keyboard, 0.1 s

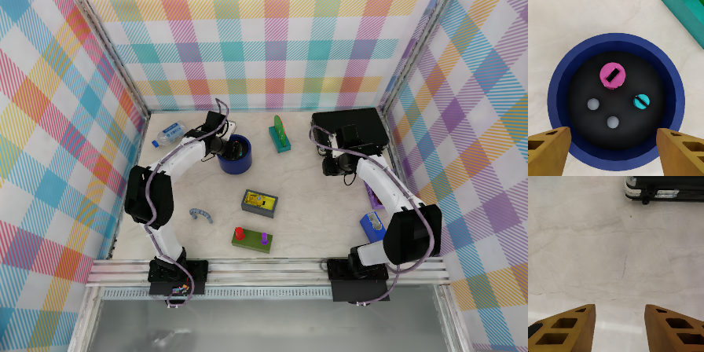R 239 811 499, -6 91 41, 99 1 14, 35. L -150 829 604, 19 84 51, 94 -1 -33, 63. Camera 967, -1 87 50, 100 1 0

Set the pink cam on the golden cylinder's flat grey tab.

R> d2 r2 s3
